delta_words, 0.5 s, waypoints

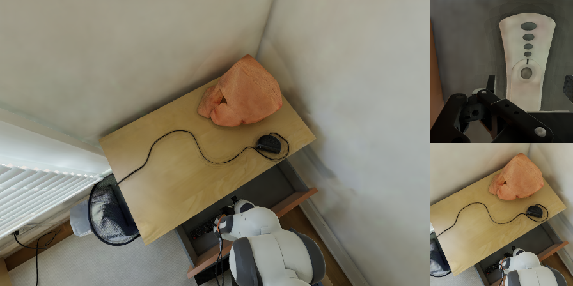R 138 1164 -70, -1 100 0, -52 0 86, 80. Camera 750, 0 96 27, 100 0 0

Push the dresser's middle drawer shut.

R right 20 up 140 tipaway 0 close 39
